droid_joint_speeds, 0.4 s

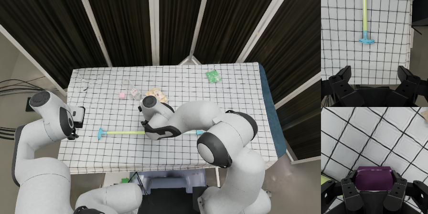R joints 14 31 25 -122 -25 149 -19, 432 115 23, 0 0 -100, 52 -85 0, 60. L joints 13 -28 20 -149 11 122 68, 318 471 261, 0 0 -100, -100 -4 0, 85. Camera 52 54 1166, 40 1 -92, 3 -100 0

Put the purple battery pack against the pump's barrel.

[-0.06, -0.09, 0.07, -0.02, 0.06, -0.08, -0.04, 0.77, 0.00, 0.00, 0.00, 0.00, 0.00, 0.00, 0.00, 0.00]
